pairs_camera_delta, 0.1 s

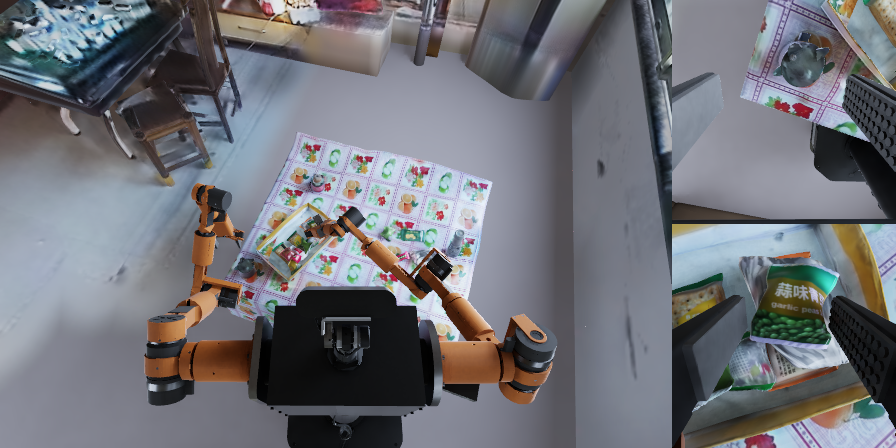R -83 14 1537, -28 -2 96, 86 -46 24, 52. L -378 77 1353, 1 51 86, 100 -1 -1, 72. Camera 1418, -2 -49 -87

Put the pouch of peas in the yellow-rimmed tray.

R: position x=+0 y=+0 z=+0 grip=+6
